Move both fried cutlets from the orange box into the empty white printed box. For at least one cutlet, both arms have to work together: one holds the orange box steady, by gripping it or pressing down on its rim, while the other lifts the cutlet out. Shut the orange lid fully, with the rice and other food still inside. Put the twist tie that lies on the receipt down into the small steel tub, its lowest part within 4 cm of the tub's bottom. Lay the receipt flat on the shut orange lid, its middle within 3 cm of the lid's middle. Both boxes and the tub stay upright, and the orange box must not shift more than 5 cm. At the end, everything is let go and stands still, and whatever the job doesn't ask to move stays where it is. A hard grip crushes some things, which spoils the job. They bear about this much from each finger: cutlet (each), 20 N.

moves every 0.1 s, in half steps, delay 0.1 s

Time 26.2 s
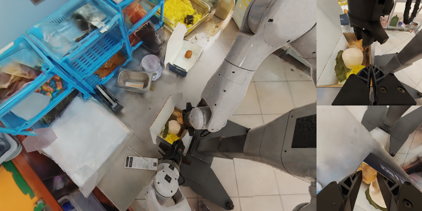C574 R535689285485598516507517402030e569565321 L531683260536570561586500449003e540600157

R500500500500500500495
R500500500500500500506
hold
hold
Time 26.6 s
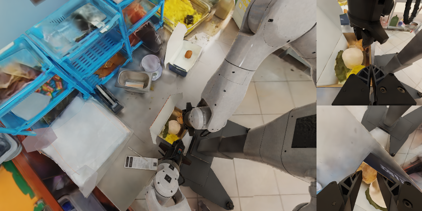C574 R535689285485598516507517402030e569564321 L531683260536570561586500449003e540600157

hold
R505452493
R514404487
R509380496499504503500
R510382511501508502500
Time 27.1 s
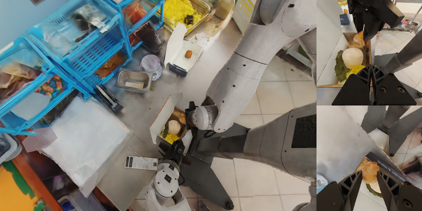C574 R537678284486598516507517402030e573557322 L531683260536570561586500449003e540600157

R515400549501520502500
R519418577499532503500
R525430597500540500500
R525432599500540500500
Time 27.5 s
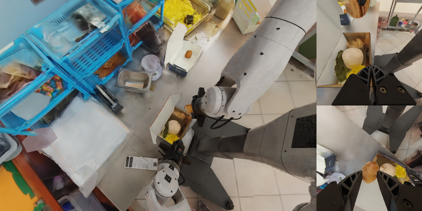C574 R541659295489598518490517402030e587545331 L531683260536570561586500449003e540600157

R525432599501540502500
R527432598501540502500
R526432596500540500500
R527434598498542501500
